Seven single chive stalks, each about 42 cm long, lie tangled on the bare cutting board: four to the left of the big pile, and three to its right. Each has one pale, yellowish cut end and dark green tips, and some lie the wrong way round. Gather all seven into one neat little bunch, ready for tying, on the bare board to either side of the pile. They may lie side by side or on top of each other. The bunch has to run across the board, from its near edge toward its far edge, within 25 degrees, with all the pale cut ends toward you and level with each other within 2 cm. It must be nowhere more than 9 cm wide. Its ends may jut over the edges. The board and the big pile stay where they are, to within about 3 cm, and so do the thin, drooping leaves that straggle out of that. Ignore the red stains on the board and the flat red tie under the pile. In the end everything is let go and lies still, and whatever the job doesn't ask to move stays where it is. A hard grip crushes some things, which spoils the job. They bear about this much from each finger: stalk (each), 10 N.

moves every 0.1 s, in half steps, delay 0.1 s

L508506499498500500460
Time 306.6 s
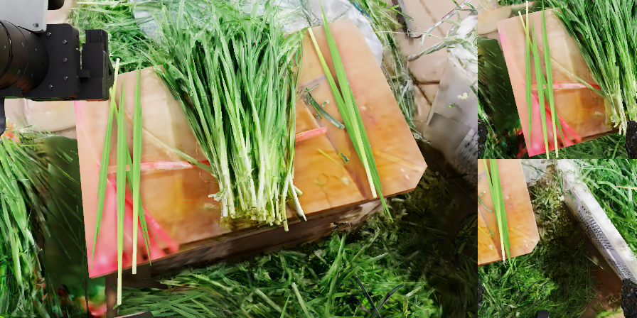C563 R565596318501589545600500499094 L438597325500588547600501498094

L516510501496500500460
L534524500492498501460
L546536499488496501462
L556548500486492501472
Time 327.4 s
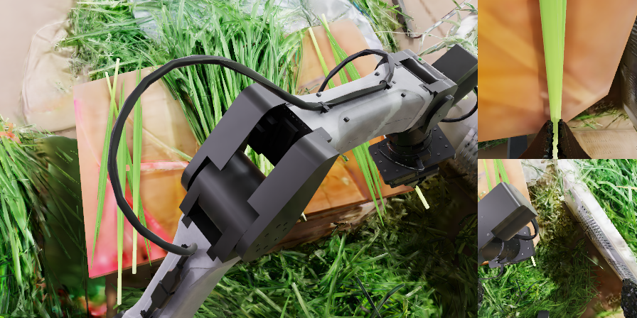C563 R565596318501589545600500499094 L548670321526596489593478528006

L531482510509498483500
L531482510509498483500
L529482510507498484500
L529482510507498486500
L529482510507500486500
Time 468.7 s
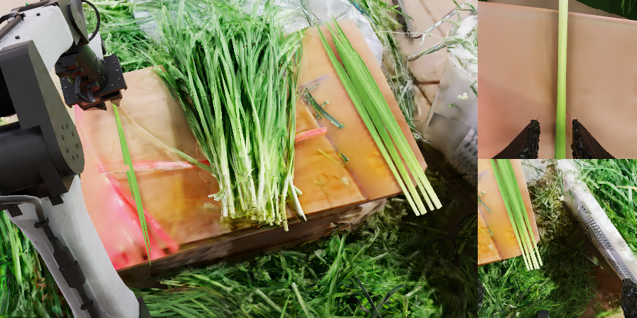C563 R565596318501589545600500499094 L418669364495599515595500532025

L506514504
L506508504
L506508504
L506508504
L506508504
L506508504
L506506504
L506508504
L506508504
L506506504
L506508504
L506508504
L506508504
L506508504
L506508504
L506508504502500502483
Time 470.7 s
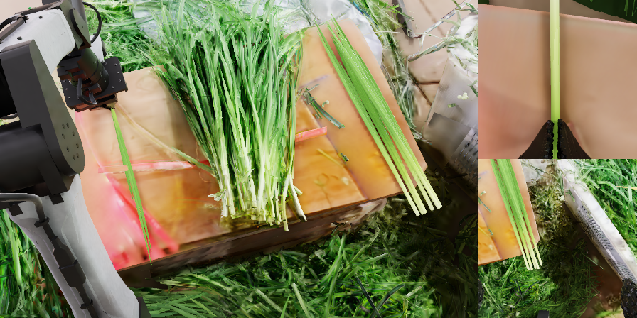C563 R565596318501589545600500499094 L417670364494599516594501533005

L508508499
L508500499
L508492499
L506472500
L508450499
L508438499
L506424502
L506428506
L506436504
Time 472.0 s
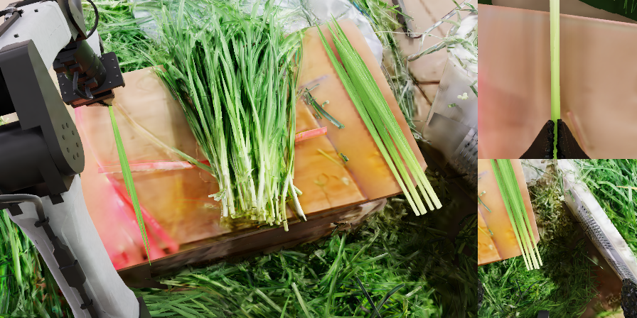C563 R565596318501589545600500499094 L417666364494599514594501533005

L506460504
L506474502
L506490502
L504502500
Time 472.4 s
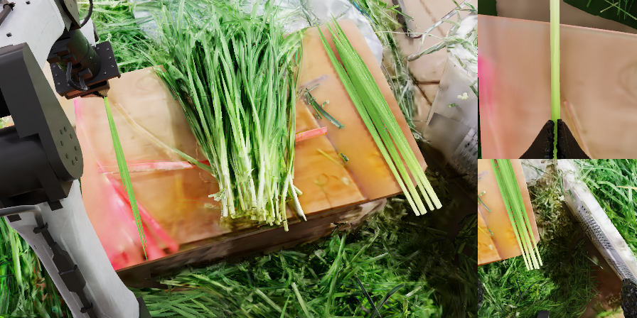C563 R565596318501589545600500499094 L417661365493598516595501532005

L502504500
L500504502
L500504502
L498504502
L498504502
L498504500
L498504502
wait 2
L502496500500502500500
L504486500500506500500
L512466497500516500500
L520448495498524500500
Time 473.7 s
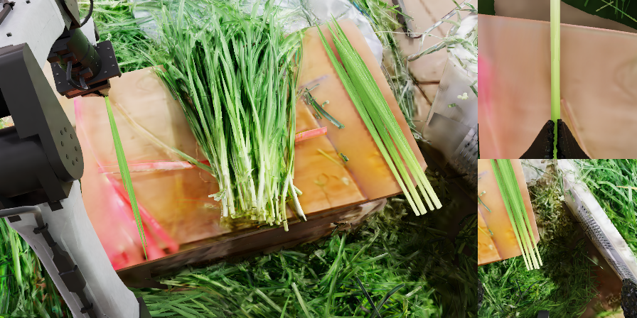C563 R565596318501589545600500499094 L418660365494598517595500531005

L531426488498536502500
L541408483498544502500
L554408474498552502500
L562414470496556502500
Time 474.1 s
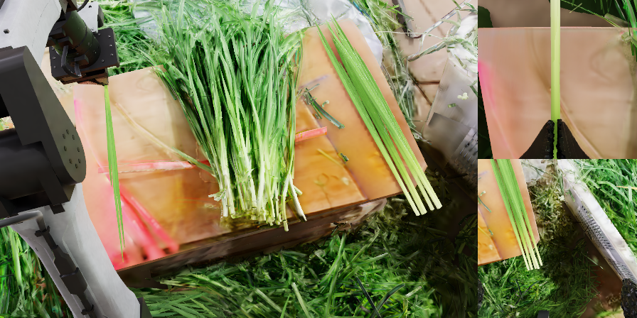C563 R565596318501589545600500499094 L422649366496598518599501514005

L574442461494558502500
L581462459494560502500
L585480456494560500500
L589496452492560501500
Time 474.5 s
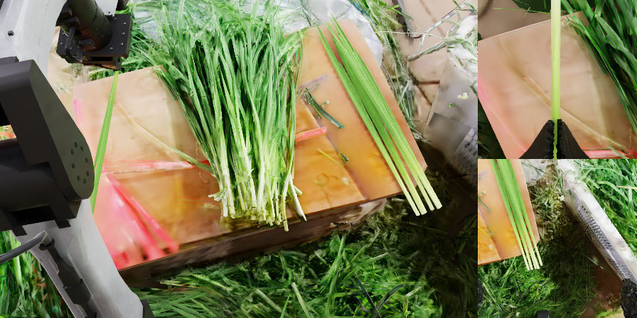C563 R565596318501589545600500499094 L434640363500598520599503486005

L589508450490560503500
L589510452492560503500
L587510452494560502500
L583506454496560502500
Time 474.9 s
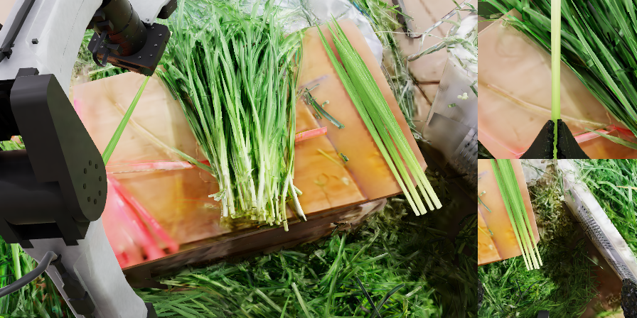C563 R565596318501589545600500499094 L449640358505598517591503458005

L583504458496558502500
L584504460498558502500
L583506458498558502500
L583508456496558502500
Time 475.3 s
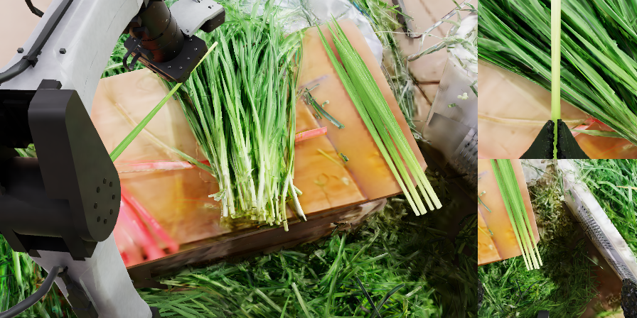C563 R565596318501589545600500499094 L463640354508599515575504434005

L582506461498558502500
L581506459498558502500
L579506457498558502500
L577506457496558502500
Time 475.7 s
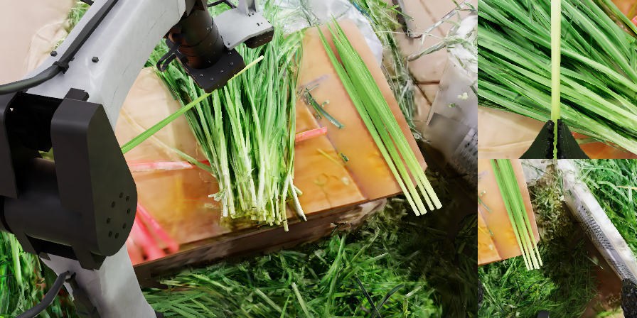C563 R565596318501589545600500499094 L478639350511598514553506415005

L571506457496558502500
L567506459496558502500
L564506462496558502500
L562506466496558502500
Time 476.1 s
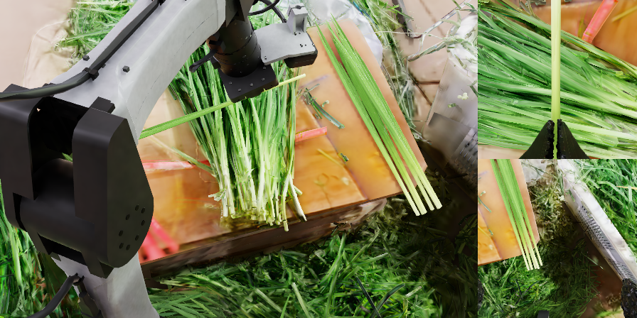C563 R565596318501589545600500499094 L490639345514598511527507404005

L562506470498558502500
L560512470496558504500
L558520470494560506500
L558526470492560507500
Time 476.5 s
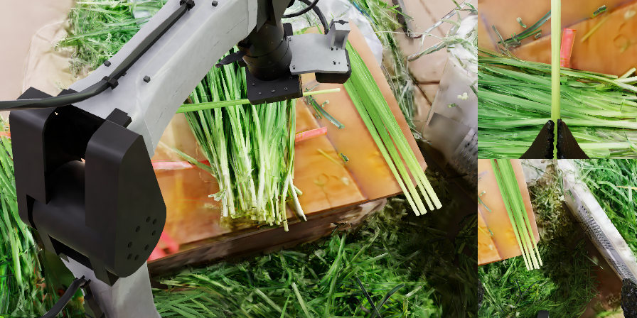C563 R565596318501589545600500499094 L501636342517598511499511401005

L556528468490560507500
L556528466490560507500
L556526466492560507500
L556526466492560507500
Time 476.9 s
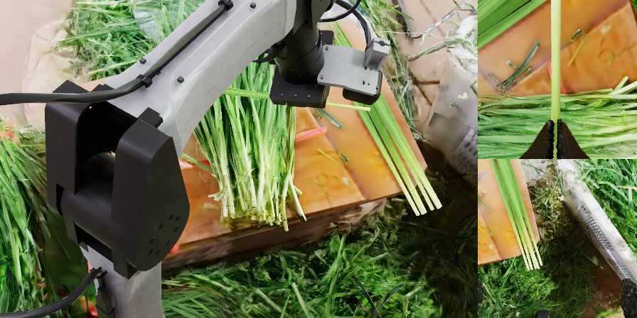C563 R565596318501589545600500499094 L511637339518598507471512405005

L554526466492560507500
L554528466490560507500
L554530464490560507500
L554530462491560509500
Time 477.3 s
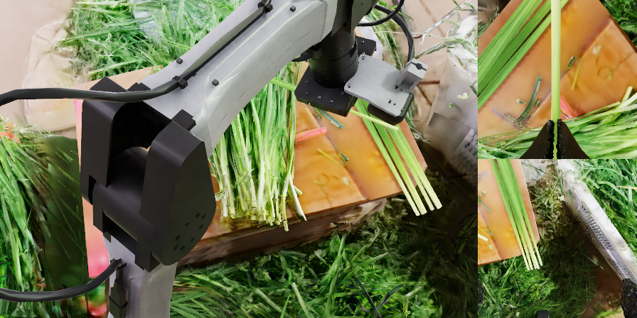C563 R565596318501589545600500499094 L521636336519598504445514417005

L552530463491560509500
L552530463491560509500
L550532463491560509500
L548536461491562509500
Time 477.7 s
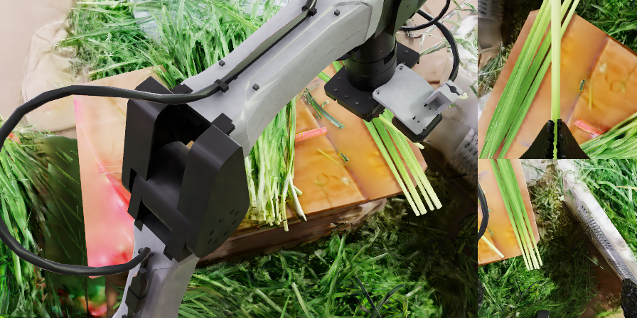C563 R565596318501589545600500499094 L532636333520598501424516436005

L548552461489560511500
L548568461489560511500
L538592467489548511500
L526608472489538511500
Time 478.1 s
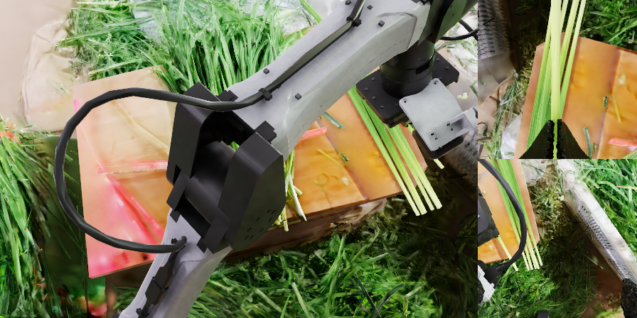C563 R565596318501589545600500499094 L541641329519598496410516460005

L515600481491526509500
L511602491492518507500
L512600493492514505500
L512596493492512505500
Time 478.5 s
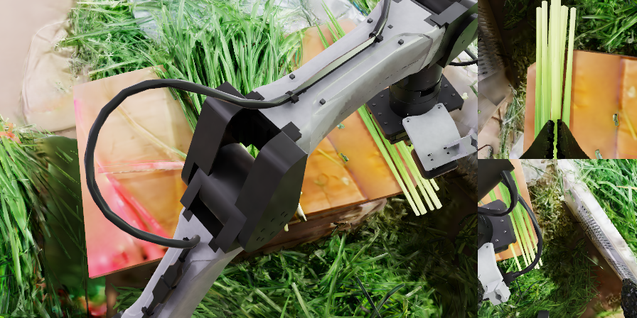C563 R565596318501589545600500499094 L542649327516598494406513468005

L509582491492508505500
L507576491492506505500
L503572490492506505500
L501572488492506507500
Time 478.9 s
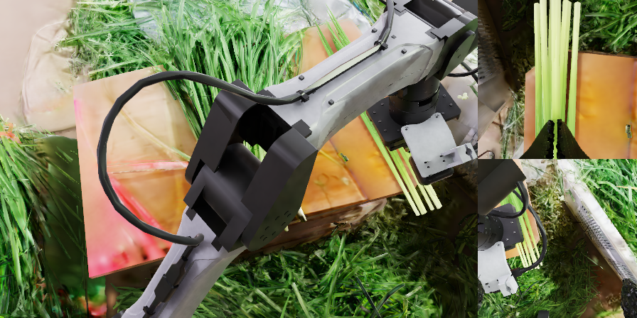C563 R565596318501589545600500499094 L544654328517598494406514469005

L497572486490506507500
L497570486490506507500
L497570486490504507500
L497570486490504507500
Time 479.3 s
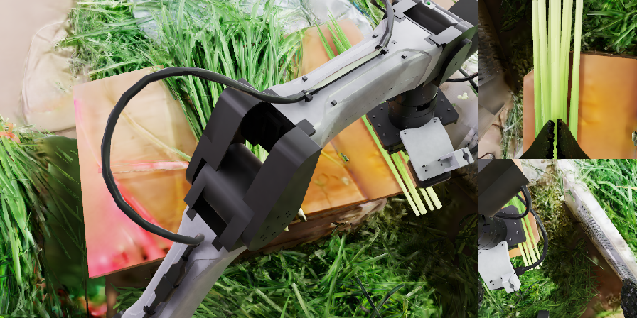C563 R565596318501589545600500499094 L544657328517598494406515470005

L495568484490504507500
L495564484490504507500
L495558484490504507500
L495552484490504507500
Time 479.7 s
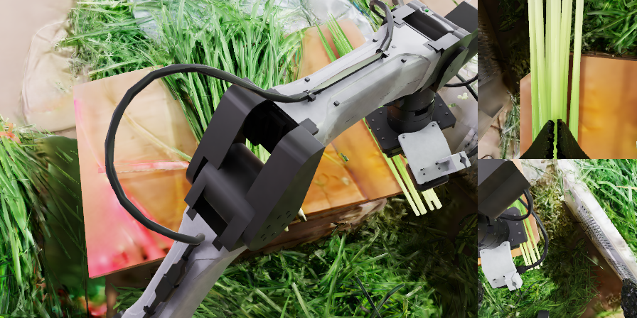C563 R565596318501589545600500499094 L544659328517598494406515470005

L495552484490504507500
L493552484491504509500
L493552482491504509500
L493546484490504507500
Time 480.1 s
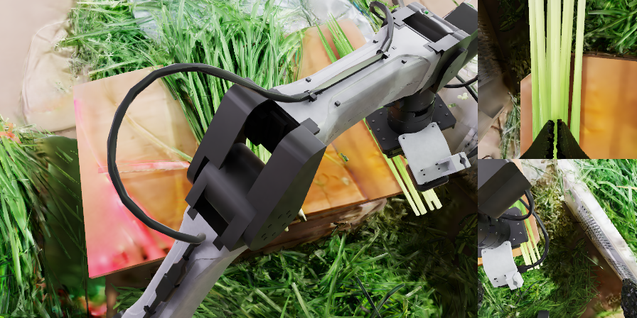C563 R565596318501589545600500499094 L544662328516598493405513470005

L495528488494502504500
L500508496
L502496500
L502496500
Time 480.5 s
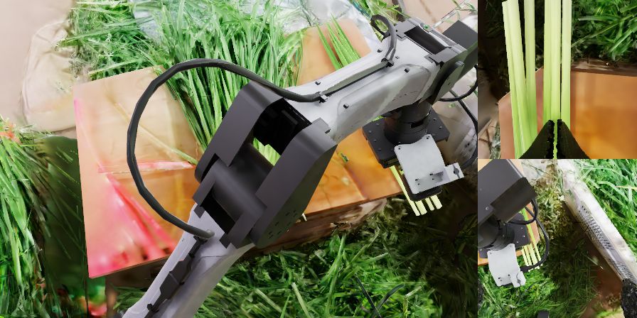C563 R565596318501589545600500499094 L543666326514599490405510471005

L500496500
L498496500
L498496500
L498496500
L500496500
L500494500
L500494500
L500494500
L500494500500500500511
L500496500500500500511
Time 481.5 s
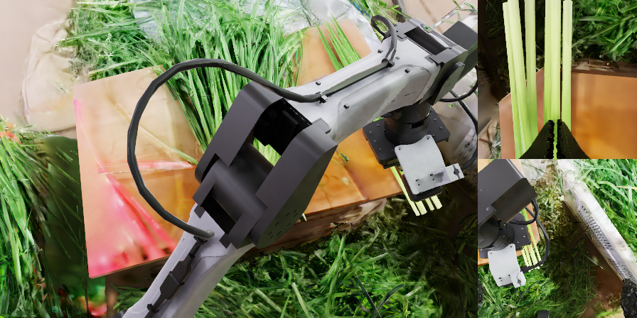C563 R565596318501589545600500499094 L543666326514599490405510471009

L500494500500500500507
L500494500
L500494500
L500496500
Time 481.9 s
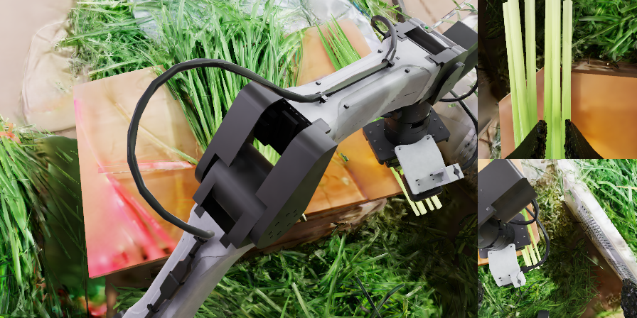C563 R565596318501589545600500499094 L543666326514599490405510471015

L500486502502500498500
L500478502
L502456504505500492500
L504432506509500487500
L504396506515498483500
L500368506521496479500
L474358496519488481500
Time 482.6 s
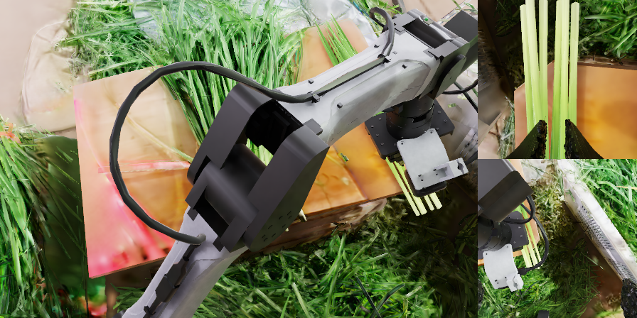C563 R565596318501589545600500499094 L545657327520598495406518472015

L447364483515478485500
L430394477508470493500
L426420479504466498500
L437452486500470504500
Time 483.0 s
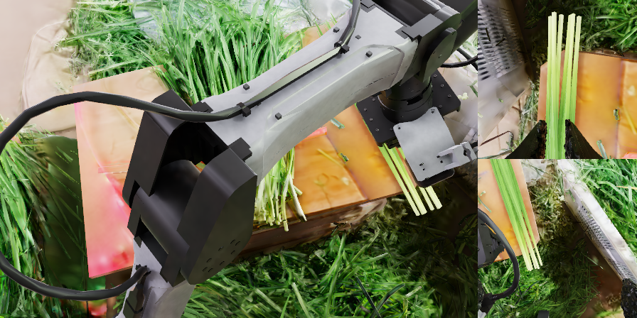C563 R565596318501589545600500499094 L539636323529596503410529467015

L444474496498474506500
L458488505500480506500
L466494508500484506500
L473494510502486506500
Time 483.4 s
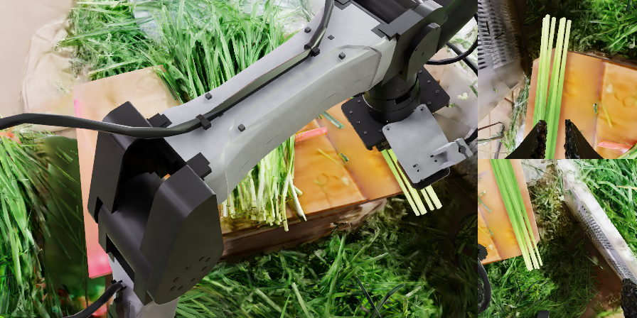C563 R565596318501589545600500499094 L535634321528596503412527460015

L475490510504488504500
L477490512504490504500
L477490512504490504500
L481490509504492504500
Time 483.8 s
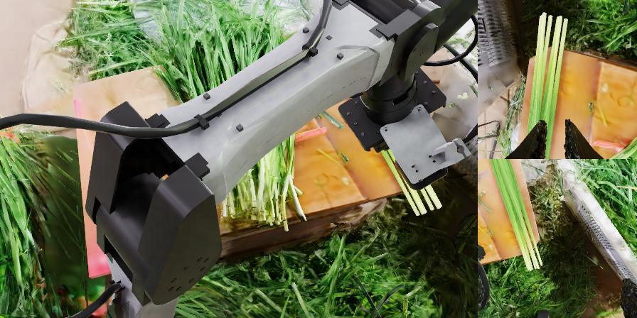C563 R565596318501589545600500499094 L534634321527596504413526458015

L486494505504494502500
L494498500
hold
L502502502
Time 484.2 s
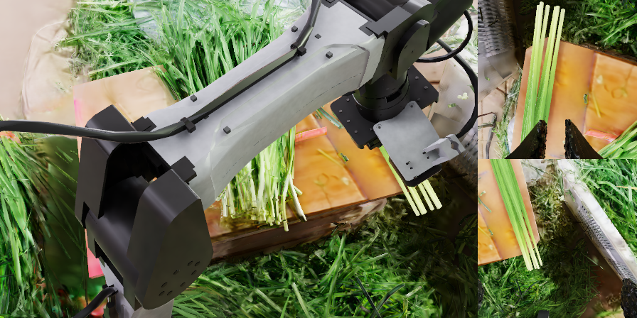C563 R565596318501589545600500499094 L532632322526596507414526456015

L504502502
L504502502
L504502502
L504502502
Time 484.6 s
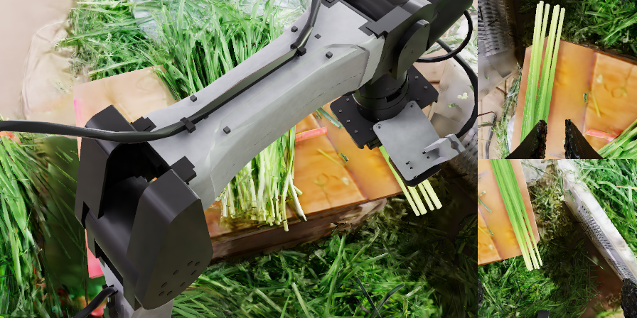C563 R565596318501589545600500499094 L532632322526596507414526456015

L504502502
L504502502
L504502502
hold
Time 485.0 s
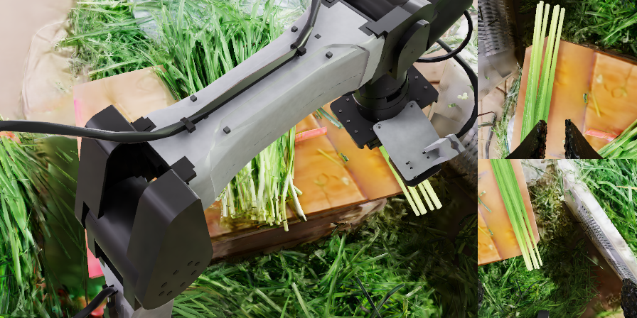C563 R565596318501589545600500499094 L532632322526596507414526456015

hold
hold
hold
hold
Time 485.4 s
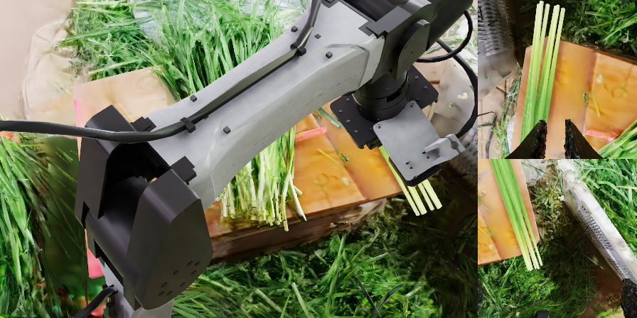C563 R565596318501589545600500499094 L532632322526596507414526456015

done
